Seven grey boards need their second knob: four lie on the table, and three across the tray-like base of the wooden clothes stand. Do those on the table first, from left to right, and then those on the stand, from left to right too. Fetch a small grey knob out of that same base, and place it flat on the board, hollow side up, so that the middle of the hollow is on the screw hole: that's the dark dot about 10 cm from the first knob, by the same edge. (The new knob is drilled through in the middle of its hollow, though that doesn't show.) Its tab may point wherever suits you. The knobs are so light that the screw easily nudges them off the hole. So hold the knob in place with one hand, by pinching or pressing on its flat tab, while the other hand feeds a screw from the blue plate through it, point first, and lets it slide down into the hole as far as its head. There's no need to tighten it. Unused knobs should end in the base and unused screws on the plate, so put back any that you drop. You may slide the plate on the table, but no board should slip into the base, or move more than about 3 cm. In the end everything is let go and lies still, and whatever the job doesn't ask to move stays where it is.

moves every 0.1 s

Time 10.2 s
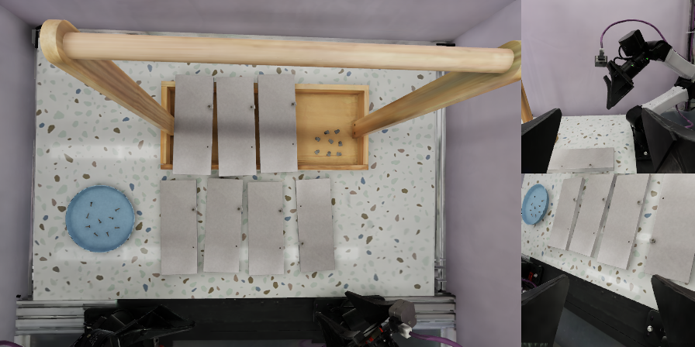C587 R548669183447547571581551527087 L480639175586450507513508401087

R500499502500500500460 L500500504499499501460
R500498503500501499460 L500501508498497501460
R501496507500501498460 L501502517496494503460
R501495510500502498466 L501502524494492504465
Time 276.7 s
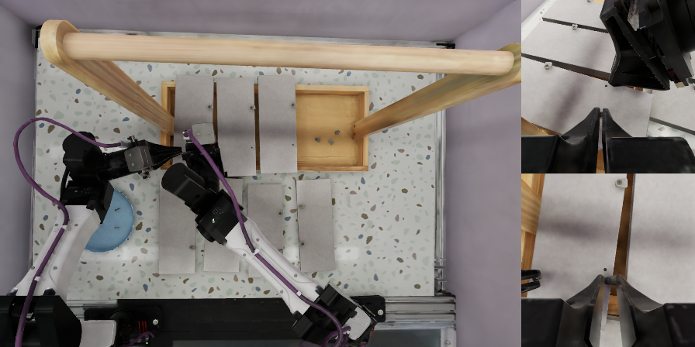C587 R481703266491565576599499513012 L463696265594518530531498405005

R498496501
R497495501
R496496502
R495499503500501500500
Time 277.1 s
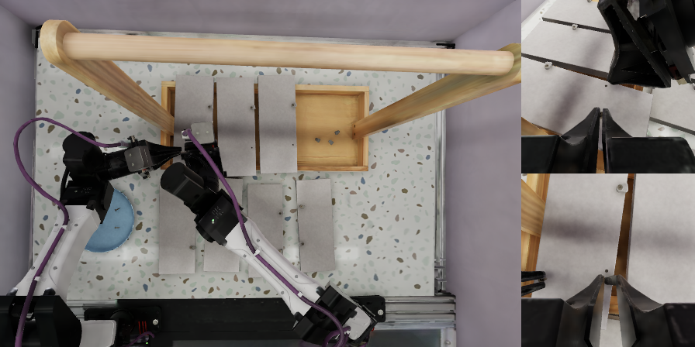C587 R480701267490564576599500513012 L463696265594518530531498405005

R494502504
R493503504500502499500
R494504502500503499500
R494502502500503499500
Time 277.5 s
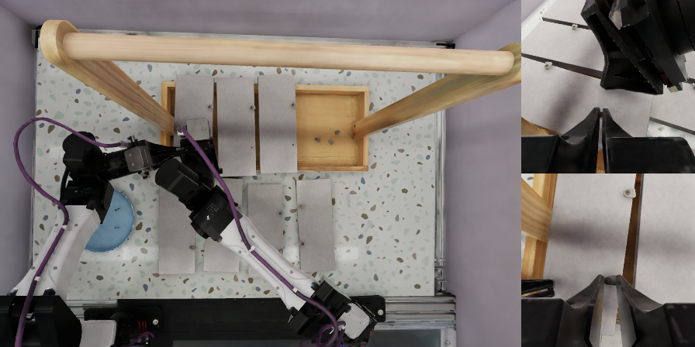C587 R477701268490564576599500512012 L463696265594518530531498405005

R496501502500504499500
R498500503501504499500
R501501503501504499500
R502503501501504498500
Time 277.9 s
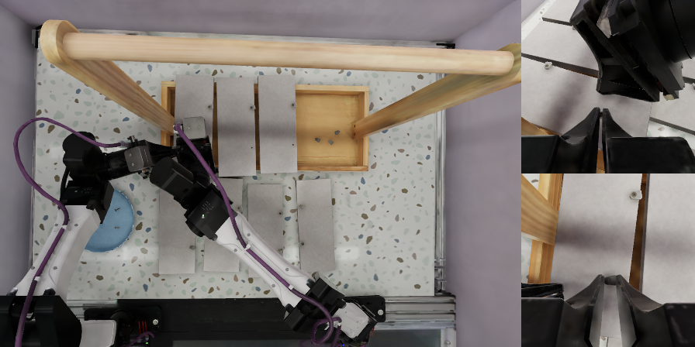C587 R476701269491565576599501511012 L463696265594518530531498405005

R502504501501503498500
R502504501501503499500
R503505501
R503506501
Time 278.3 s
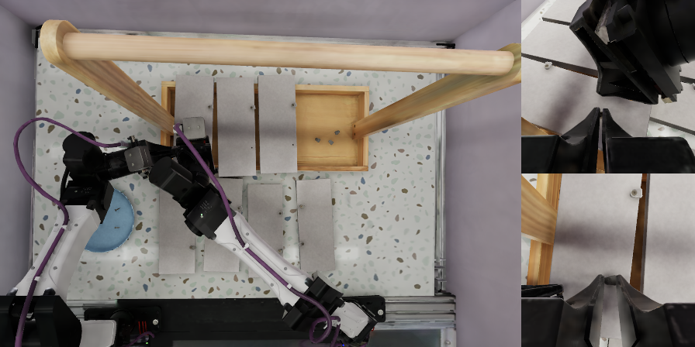C587 R475702269492565576599500510012 L463696265594518530531498405005

R503508501
R503511501
R503512501
R503515501
R504515501
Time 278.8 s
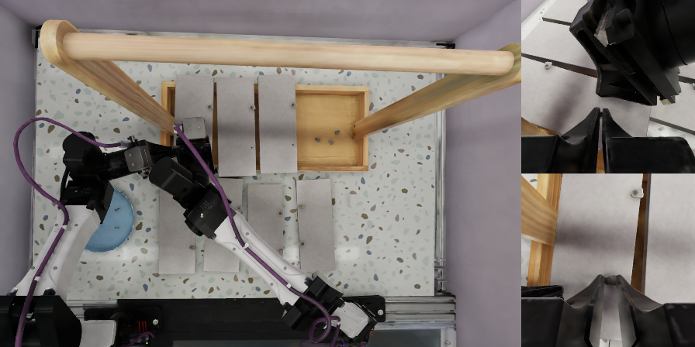C587 R475703269492565576599501510012 L463696265594518530531498405005

R504515501
R504513500
R504512500
R504511500
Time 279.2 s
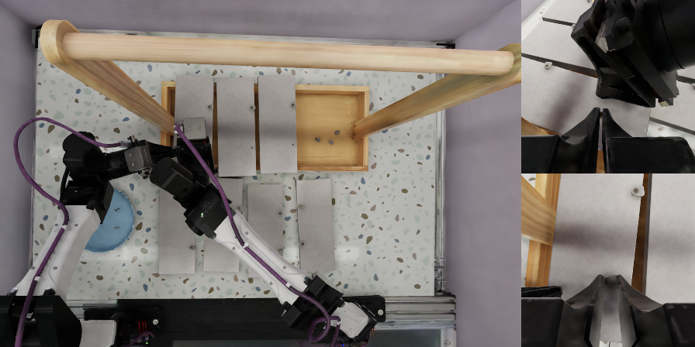C587 R475704269492564576599501510012 L463696265594518530531498405005

R504510500
R504509500
R502505501
hold
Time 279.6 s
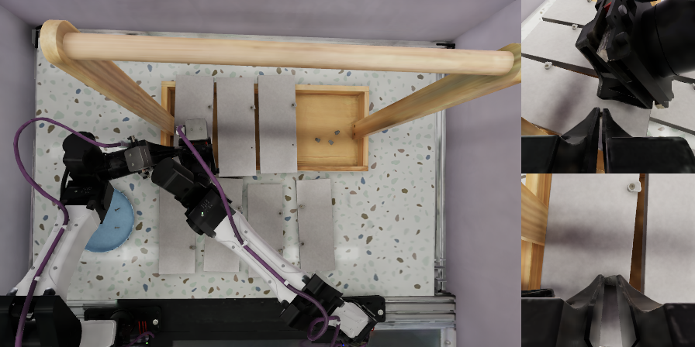C587 R476706269494564576600500508012 L463696265594518530531498405005

hold
hold
hold
hold
